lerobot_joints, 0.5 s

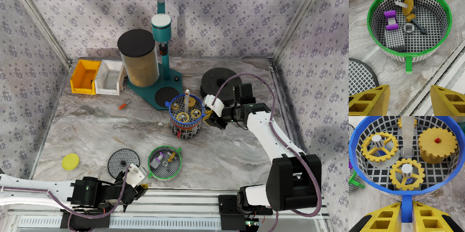R joints 7 83 56 -35 -41 -52, 312 -160 145, 28 69 -67, 93 -37 1, 9. L joints -91 47 18 -27 -26 -33, 76 97 61, 45 -49 -75, -74 -67 0, 43. Camera -84 -49 877, 48 2 -88, 1 -100 -2
{"right_j1.pos": 6.6, "right_j2.pos": 82.9, "right_j3.pos": 56.2, "right_j4.pos": -35.5, "right_j5.pos": -41.0, "right_j6.pos": -52.5, "right_grip.pos": 10, "left_j1.pos": -91.0, "left_j2.pos": 47.4, "left_j3.pos": 18.3, "left_j4.pos": -26.8, "left_j5.pos": -26.1, "left_j6.pos": -33.4, "left_grip.pos": 46}

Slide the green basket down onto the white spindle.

{"right_j1.pos": 5.8, "right_j2.pos": 81.7, "right_j3.pos": 57.3, "right_j4.pos": -38.8, "right_j5.pos": -41.5, "right_j6.pos": -53.5, "right_grip.pos": 24, "left_j1.pos": -90.5, "left_j2.pos": 48.8, "left_j3.pos": 18.2, "left_j4.pos": -23.9, "left_j5.pos": -25.5, "left_j6.pos": -32.4, "left_grip.pos": 47}
